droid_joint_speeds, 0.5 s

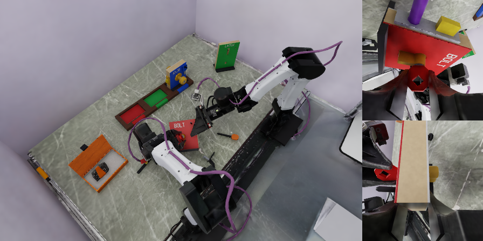R joints 50 91 36 32 -8 59, 229 57 112, 48 79 -38, 22 -53 -82, 30. L joints -11 79 50 -42 36 -83, 242 124 135, 15 -64 -76, 88 -27 40, 32. Camera -47 446 939, 36 -41 -84, -75 -67 0

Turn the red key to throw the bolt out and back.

[0.04, -0.01, -0.03, 0.05, 0.09, 0.01, 1.00, -0.02, -0.14, -0.15, 0.11, -0.02, -0.55, 1.00]
